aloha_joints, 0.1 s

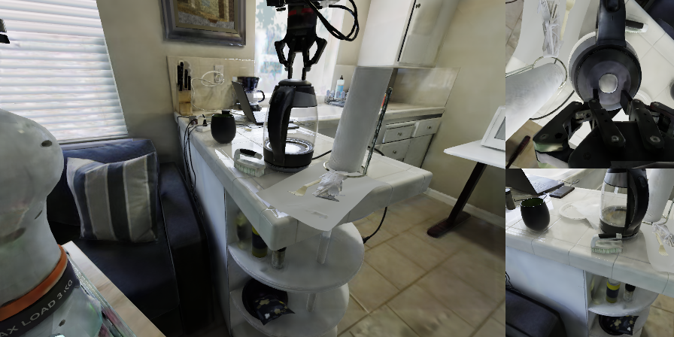R joints 23 15 -40 -82 9 94 -25, 611 -122 575, -2 -1 -100, -14 99 0, 36. Camera 26 -379 579, 75 51 -42, 57 -82 2
[0.402, 0.264, -0.704, -1.436, 0.156, 1.641, -0.436, 0.41]

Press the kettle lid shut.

[0.407, 0.252, -0.704, -1.470, 0.157, 1.678, -0.435, 0.41]
